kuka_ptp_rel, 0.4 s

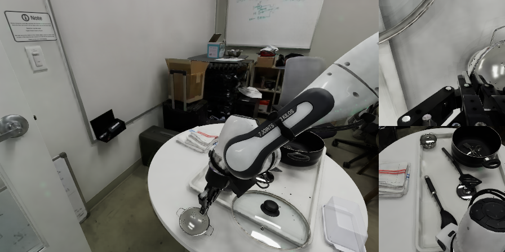R joints 5 75 16 -72 14 155 -6, 700 262 46, 9 37 -92, -6 93 37, 7. Camera 434 606 598, 61 -64 -47, -72 -69 -1

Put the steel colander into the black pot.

PTP_REL {A1 -5.27, A2 -13.70, A3 -2.21, A4 -17.07, A5 4.07, A6 5.76, A7 7.27}
GRIP(0.1)
